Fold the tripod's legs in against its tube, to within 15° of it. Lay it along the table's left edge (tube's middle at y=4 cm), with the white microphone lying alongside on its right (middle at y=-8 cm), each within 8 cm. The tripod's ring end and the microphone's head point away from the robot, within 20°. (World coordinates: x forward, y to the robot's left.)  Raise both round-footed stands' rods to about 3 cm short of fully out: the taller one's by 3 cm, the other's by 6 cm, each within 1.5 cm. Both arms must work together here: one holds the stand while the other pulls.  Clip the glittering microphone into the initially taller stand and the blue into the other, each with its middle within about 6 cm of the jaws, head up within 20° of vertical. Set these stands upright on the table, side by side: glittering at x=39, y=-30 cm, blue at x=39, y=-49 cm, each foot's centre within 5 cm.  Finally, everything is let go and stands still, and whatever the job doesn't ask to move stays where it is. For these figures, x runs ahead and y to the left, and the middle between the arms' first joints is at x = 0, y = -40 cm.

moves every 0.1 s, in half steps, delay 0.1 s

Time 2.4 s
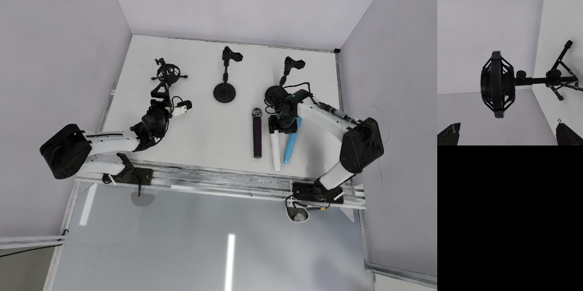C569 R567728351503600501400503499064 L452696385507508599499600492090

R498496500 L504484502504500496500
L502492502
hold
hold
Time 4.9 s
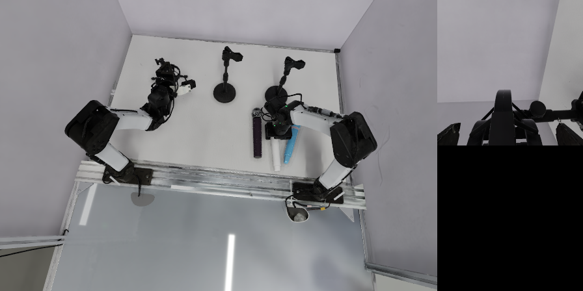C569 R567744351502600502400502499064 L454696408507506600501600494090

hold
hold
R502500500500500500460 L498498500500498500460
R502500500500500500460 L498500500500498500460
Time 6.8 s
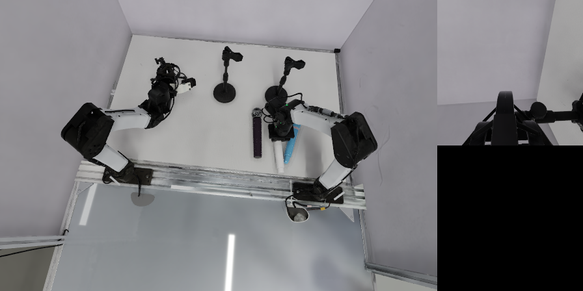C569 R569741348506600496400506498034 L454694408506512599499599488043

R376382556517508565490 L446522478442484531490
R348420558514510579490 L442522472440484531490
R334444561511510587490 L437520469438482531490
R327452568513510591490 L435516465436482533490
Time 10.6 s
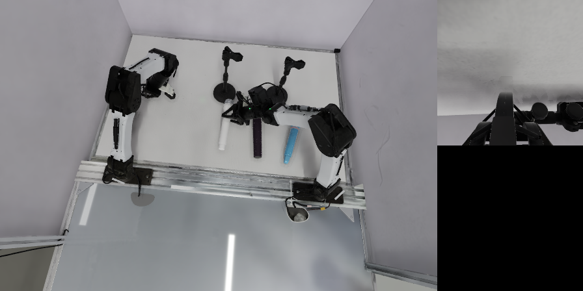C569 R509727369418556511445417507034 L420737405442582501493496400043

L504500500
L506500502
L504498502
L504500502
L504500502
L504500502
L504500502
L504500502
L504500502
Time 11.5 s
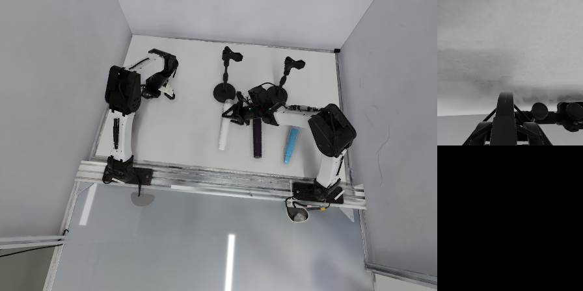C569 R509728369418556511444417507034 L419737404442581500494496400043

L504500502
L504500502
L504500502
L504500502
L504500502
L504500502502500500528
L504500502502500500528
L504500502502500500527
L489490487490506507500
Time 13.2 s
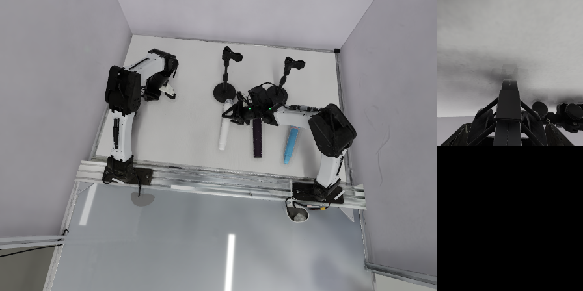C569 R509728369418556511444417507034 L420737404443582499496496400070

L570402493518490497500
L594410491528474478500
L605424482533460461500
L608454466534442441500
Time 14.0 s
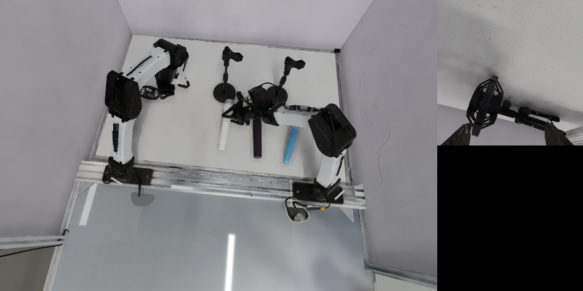C569 R509728369418556511444417507034 L441721397465594502526512404070

L626482470536424415500
L628478474533424413500
L629474476533426411500
L630472466523428410500
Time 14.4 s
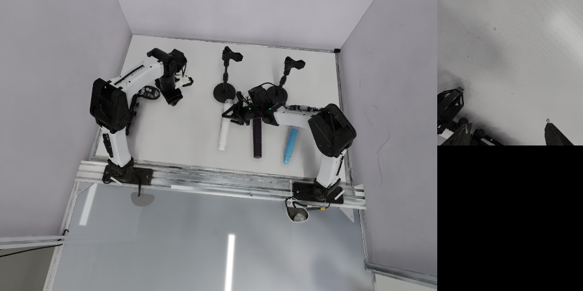C569 R509728369418556511444417507034 L452721387492599507559511420070

L633470458515430409500
L640466449493438406500
L644464443473448406500
L649456450462454403500
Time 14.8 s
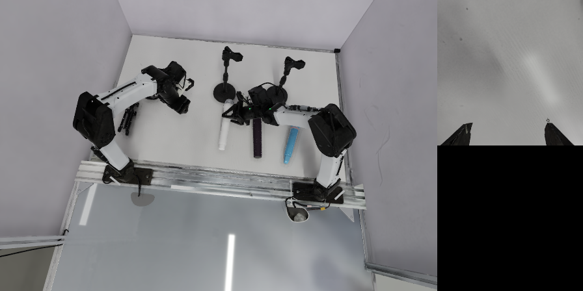C569 R509728369418556511444417507034 L464720377520597513581491442070

L649454450456458403500
L646446448456462401500
L647434450458464401500
L637430451460468405500
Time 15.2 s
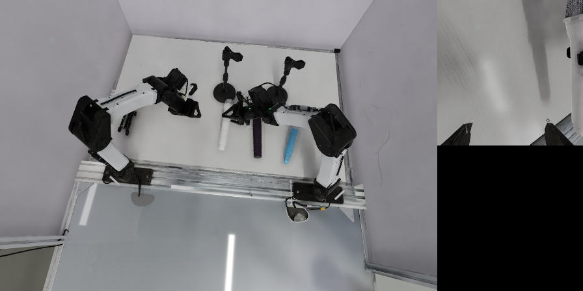C569 R509728369418556511444417507034 L479721367549587501582454466070

L629428454465472410500
L607436458470478424500
L587442463477484434500
L566450473484492449500
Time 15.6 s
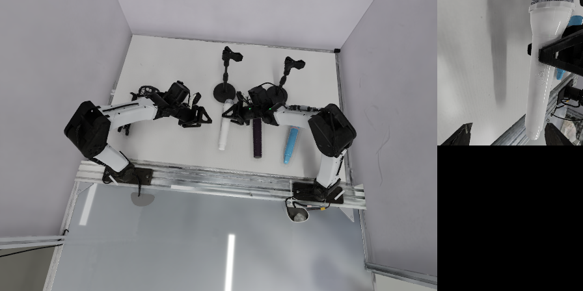C569 R509728369418556511444417507034 L491722358571570497570429490070

L548458476491498461500
L539454485498502468500
L533454489502506472500
L530452494502506476500
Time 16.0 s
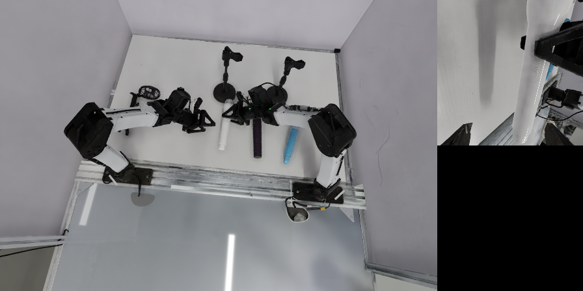C569 R509728369418556511444417507034 L494723355577564497564423499070

L528452496504508476500
L526454494504508478500
L526454494504508478500
L524458496504506480500
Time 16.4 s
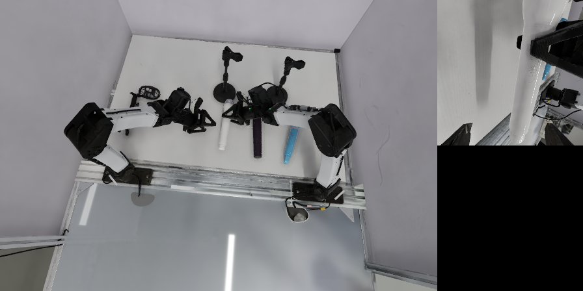C569 R509728369418556511444417507034 L495722354578562496562422499070

L518466499505506484500
L512478501503504488500
L506490502502502494500
L502496502
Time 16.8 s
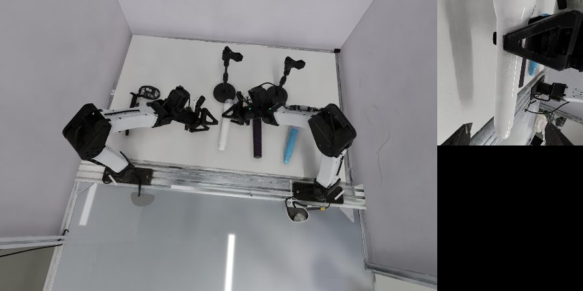C569 R509728369418556511444417507034 L498717354583556495556417496070

hold
L498504502
L498504502
L498504502
L498504502
L498504502
L498504502
L498504502
L498504502
L498504502
L498504502
L498504502
L498504502
L498504500
L514512505506508500500
L533520507512516497500
L553532512512516497500
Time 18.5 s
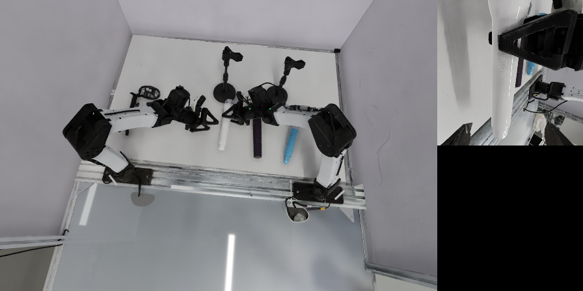C569 R509728369418556511444417507034 L498718354583555494555417496070

L571530513511516493500
L577516504511512491500
L572510502511508489500
L558504499509506491500
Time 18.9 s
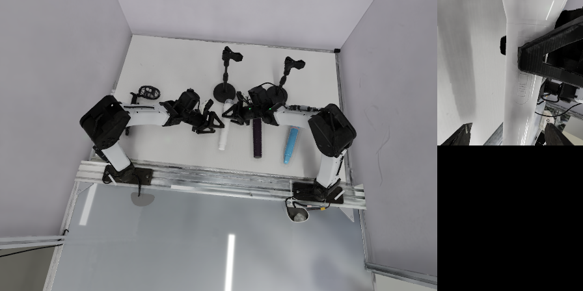C569 R509728369418556511444417507034 L505727354581558489557418493070

L546502502508504493500
L533496505508502493500
L525490508508500493500
L521486508506500494500
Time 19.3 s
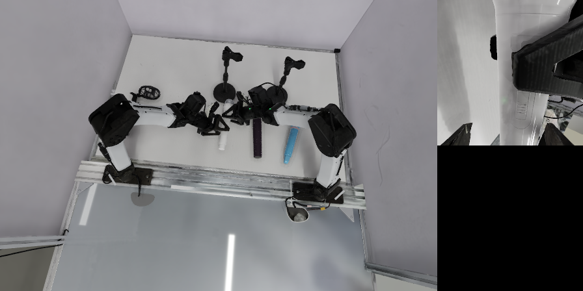C569 R509728369418556511444417507034 L510729352581558487557418490070

L519486509506500494500
L519486507506500494500
L519488507506500494500
L516490505504500494500
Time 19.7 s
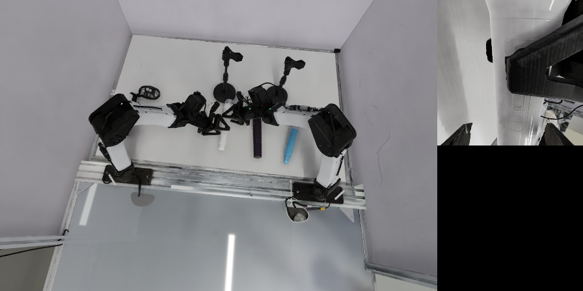C569 R509728369418556511444417507034 L511729353581557488556418490070

L510494505
L504496504
hold
hold
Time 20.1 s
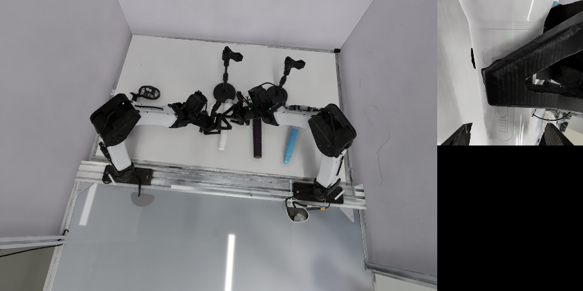C569 R509728369418556511444417507034 L512728354582556489554417489070

hold
hold
L500500500500500500460
L500500500500500500460
L500500500500500500460
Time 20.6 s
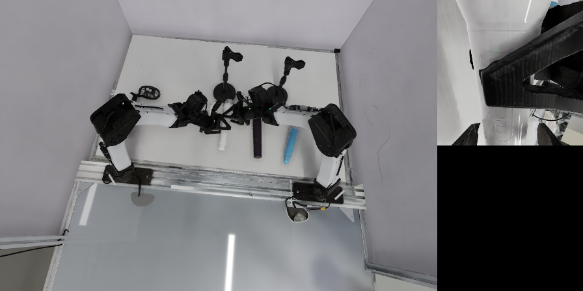C569 R509728369418556511444417507034 L512728354582556489554417489045

L500498500500502500467
L500498500500502500468
L500500500500502500468
hold
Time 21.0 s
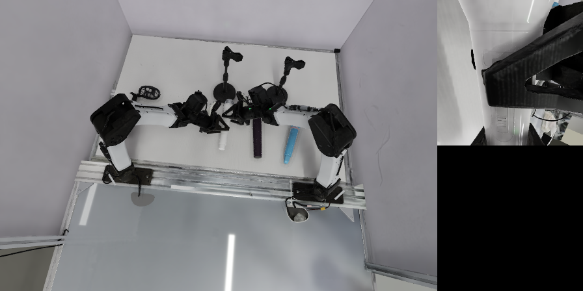C569 R509728369418556511444417507034 L512728354582556489555417489033

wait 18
R498500500500500500518
R498500500500500500518
R498500500500500500518
hold
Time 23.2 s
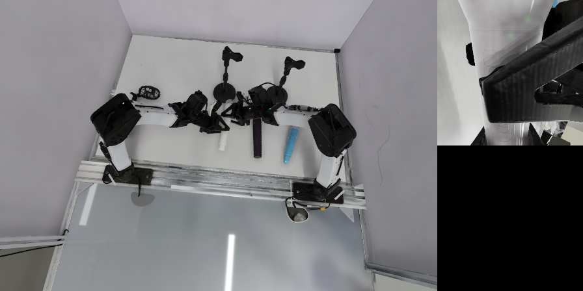C569 R509728369418556511444417507051 L513727353582555487554417488033

L498502504
L498502504
L498502504
L498502504
L498502504
R526494500500500496500 L498502506
R552486496501502492500 L498502504
R573472510519512481500 L456520495498496522490
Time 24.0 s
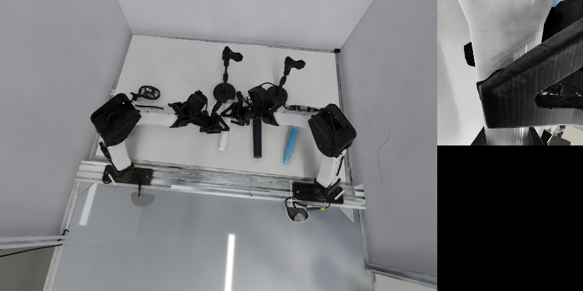C569 R509727369418556511444417506051 L513727353582555487554417488033

R588460525536524467500 L415540485497498542490
R577464534553534456500 L358538479499500564490
R559468542564540449500 L316528476502502576490
R547486538564542443500 L294510484506500578490
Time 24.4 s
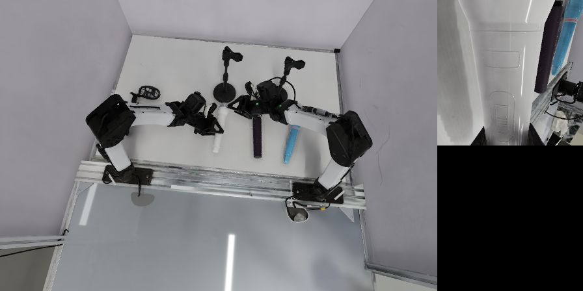C569 R517714375425558532437422496052 L503731352572569488568427489033

R539498531563542439500 L288502486508502580490
R539494533563544439500 L292504484508502580490
R541476541568546441500 L294502486508504582490
R539454543574546446505 L301494491508502578490
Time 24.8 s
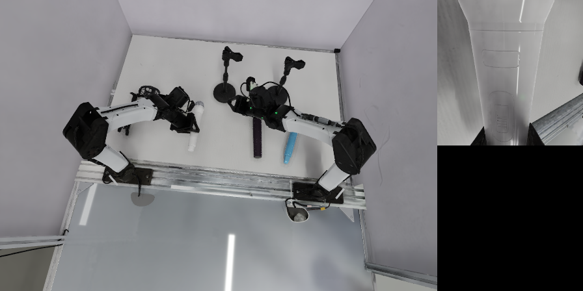C569 R518710378447559561420442485052 L475730353545589494588454489033

R534436548578544448505 L303488497510502575490
R528426548580544452500 L322488504511500567490
R524428546578546452500 L340490506511500561490
R520438545575546452500 L382514507510500545490
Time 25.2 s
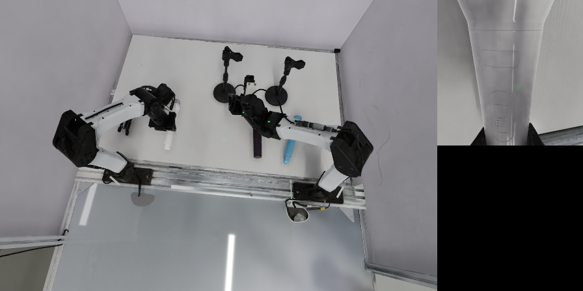C569 R519700382469540586407467482056 L450728355516599501598485490033

R517450539570546450500 L416536509508500531490
R504468546561540453500 L448554500503500518490
R488480555551534456500 L469560494501500510490
R471496566530522470500 L484556497
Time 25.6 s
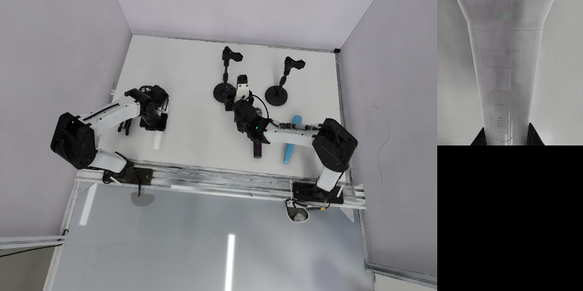C569 R518692388489514598401493490056 L439732356502600505600498491033

R461512571512512479500 L488556499
R471510562503508490500 L483554491494502506490
R482512554500506494500 L481550485493502509490
R499530536495506490500 L481536485493502509490
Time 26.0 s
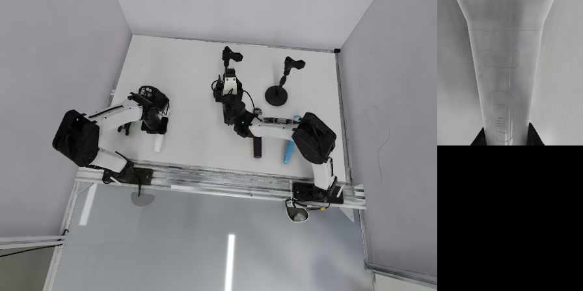C569 R511688397495502600400498495056 L439739356502600505600499491033

R502546522493504487500 L481524487494500506490
R503556512491502485500 L483514489496500506490
R501556510491502485500 L483512489496500506490
R503554510491502485500 L483512487494500506490
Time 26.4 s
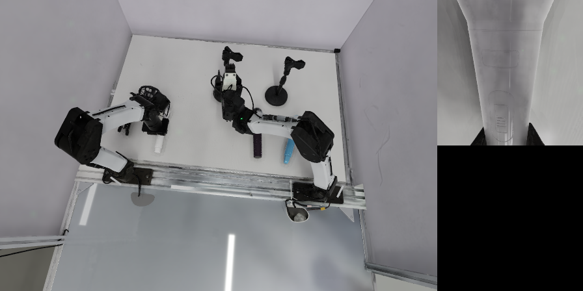C569 R510686399496501600400496496056 L439741356502600504600499490033

R503552510491502485500 L481512487494500506490
R503548510493502487500 L483510487494500506490
R505532508495502490500 L487508491496502506490
R504514504 L491504493
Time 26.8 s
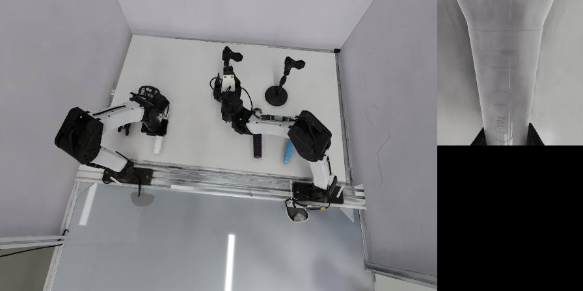C569 R510691400497504600400502497056 L437742355500600504600500491033

L493504492
L495504492
L498504494
L498502494
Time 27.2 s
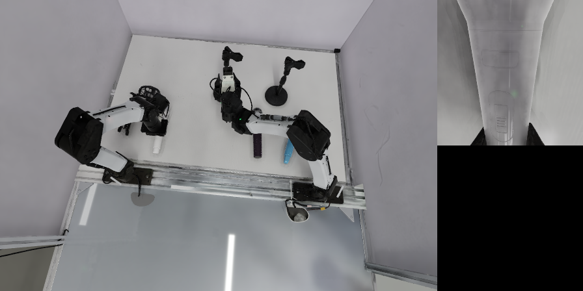C569 R511693400497505600400503497056 L437742355499600504599501490033

L498502494
L498502494
L498502494
L498502494
L498502494
L498502496
L498502496
L498502496
L498502496
L500502496
L500502496
L500502496
L498502496
L498502496
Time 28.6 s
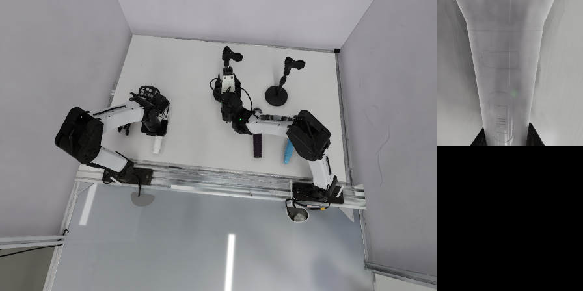C569 R511693400497505600400503497056 L437742355499600504599501490033

L500500496
R498500524498498498500 L500500496498500500529
R494502551498494496500 L500500496498500500529
R494502575498496498500 L498500496498498500527
R489502593 L509492511506500496500
R484512581498496498500 L507464510504500496500
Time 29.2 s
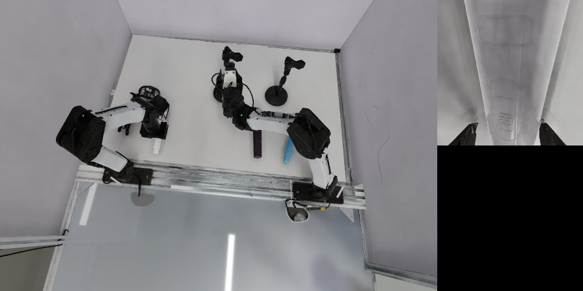C569 R513691407499504600400502499056 L435744352496600499599504489060

R483518562496496496500 L500442500500500500500
R479520536496494494500 L502416506
R479514520496492496500 L509402517506500496500
R479510512498492496500 L512416525510500493500
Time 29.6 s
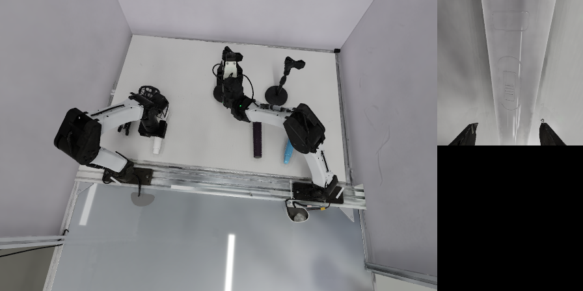C569 R513691415501504600400501501056 L435738352495600498599505489060

R481510512498494496500 L514434527511500491500
R483510511498494496500 L510458519508498493500
R483510511498494496500 L507472517508498493500
R485510509498494496500 L507478515508498493500
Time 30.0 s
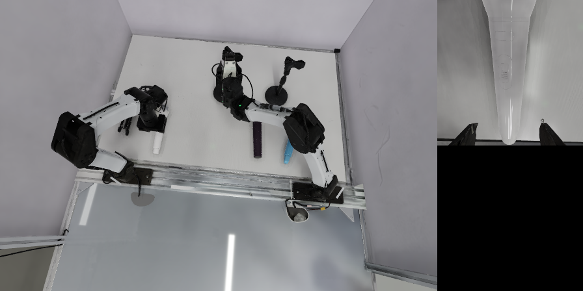C569 R512691415499504600400501499056 L436730354496600500599504490060

R492510507 L507480517508500493500
R496506504 L509480517508500493500
L509480517508500493500
L509482517508500493500
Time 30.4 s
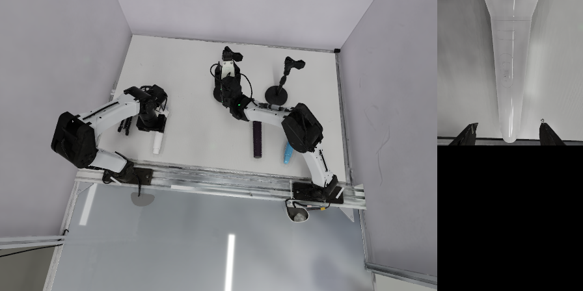C569 R511693416497505600400503497056 L436730354496600500599504490060

L505488512506500496500
L504494506
hold
hold
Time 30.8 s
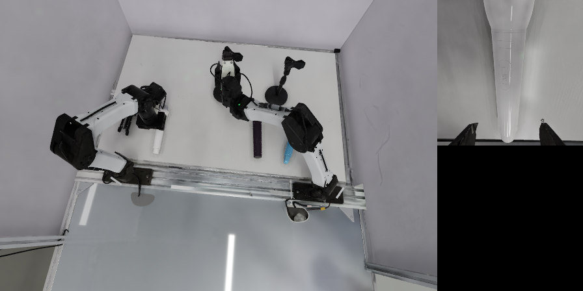C569 R511693417497505600400503497056 L436728356498600503600502491060

hold
R502498500500502502460
R500498498500502502460
R500498500500500502460
R500498498500500502476
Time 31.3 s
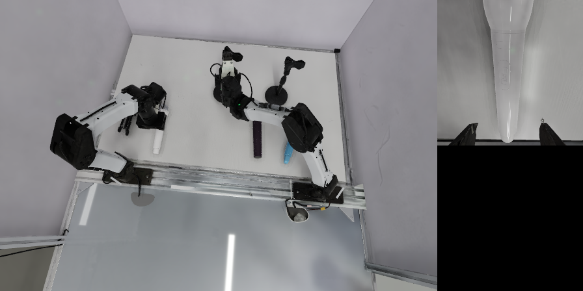C569 R511693417497505600400503497024 L436727356498600503600502490060

R500498498500500502477
R500498498500500502477
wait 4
R500488498498500498490 L520498523515508493500
R500478500496500496490 L540494545533518483500
R492460499496494496490 L557488562548528476500
R486442497498490498490 L567482565558534471500
